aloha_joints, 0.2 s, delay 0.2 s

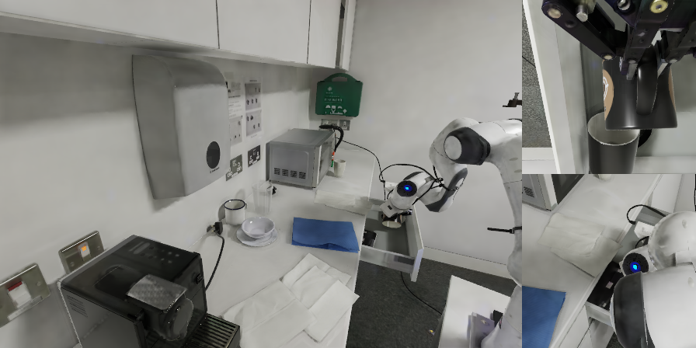R joints -34 34 -17 -112 -109 169 -44, 437 -526 -72, 17 -68 -71, 97 26 -1, 18. Camera 226 789 591, 60 -71 -36, -76 -64 -1
[-0.600, 0.585, -0.304, -1.955, -1.901, 2.951, -0.775, 0.21]

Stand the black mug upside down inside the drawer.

[-0.600, 0.637, -0.262, -1.954, -2.031, 2.896, -0.607, 0.00]
